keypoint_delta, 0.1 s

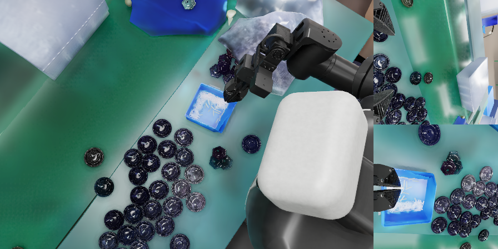R 124 1000 240, -40 84 -37, -89 -27 37, 2. L -222 896 -234, -40 59 70, 86 -3 52, 92. Camera 1098, 0 99 16, 100 0 0

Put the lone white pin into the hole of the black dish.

R502503497494498500502500497
